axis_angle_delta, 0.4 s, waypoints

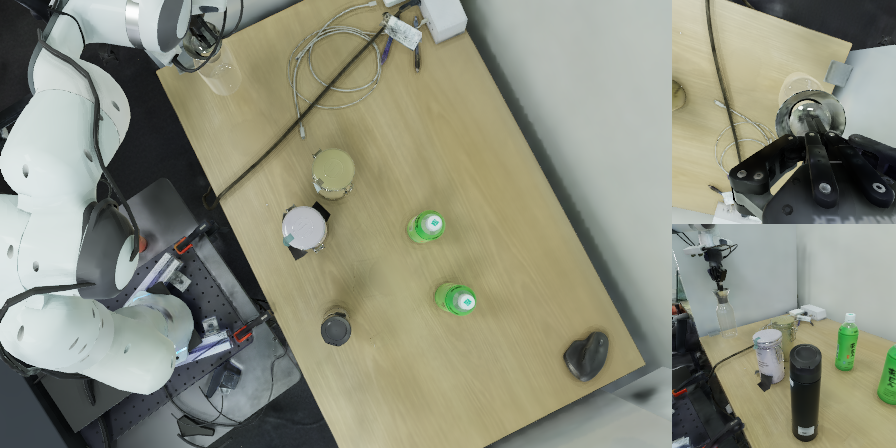R 443 411 264, -2 -1 -100, -14 99 -1, 5. Camera 399 -127 1361, 4 6 -100, 81 -58 0

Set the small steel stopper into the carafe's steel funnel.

position: -0.1 -0.1 -1.3; rotation: 0.56 -0.80 -0.23 1.2; gripper: 0.0
